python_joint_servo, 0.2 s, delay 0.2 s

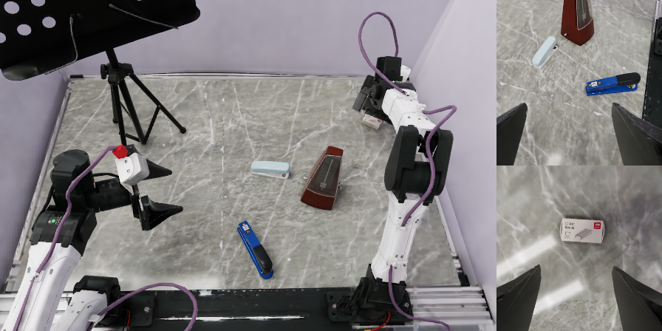R joints -7 126 103 -30 13 18, 535 -400 85, 56 -30 -77, -48 -87 -2, 76. L joints -6 42 39 -20 62 20, 193 145 253, 34 -92 -17, -94 -35 -1, 88. Camera -183 8 952, 53 -3 -85, -2 -100 2
right.servo_j([-0.114, 2.193, 1.797, -0.530, 0.229, 0.308])
right.gripper.move(0.076)
left.servo_j([-0.098, 0.730, 0.688, -0.347, 1.087, 0.349])
left.gripper.move(0.088)

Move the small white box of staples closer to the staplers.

right.servo_j([-0.122, 2.275, 1.962, -0.641, 0.258, 0.334])
left.servo_j([-0.103, 0.730, 0.697, -0.357, 1.092, 0.355])
